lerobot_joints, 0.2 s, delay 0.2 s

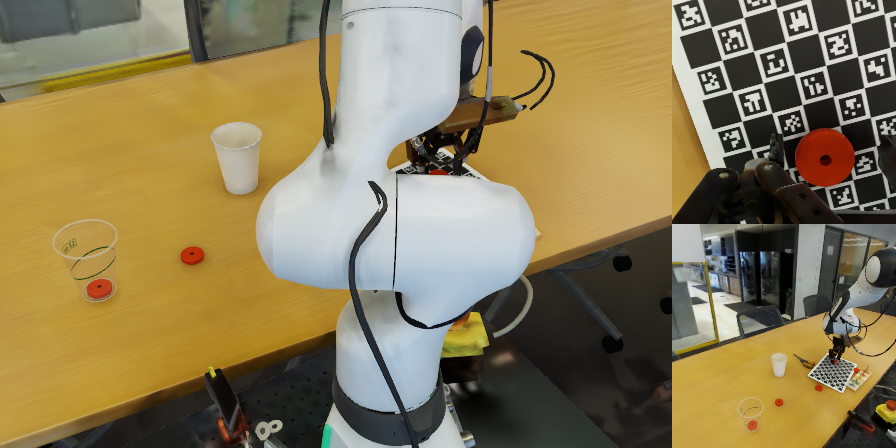R joints -32 34 -9 -113 9 147 -39, 448 -402 33, -3 1 -100, 14 99 0, 62. Camera -465 319 832, 69 -38 -62, -49 -87 -1
{"j1.pos": -32.3, "j2.pos": 34.3, "j3.pos": -9.4, "j4.pos": -113.4, "j5.pos": 9.0, "j6.pos": 146.7, "j7.pos": -39.2, "grip.pos": 70}

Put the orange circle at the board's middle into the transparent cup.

{"j1.pos": -32.7, "j2.pos": 35.6, "j3.pos": -9.1, "j4.pos": -112.6, "j5.pos": 11.0, "j6.pos": 148.5, "j7.pos": -41.5, "grip.pos": 70}
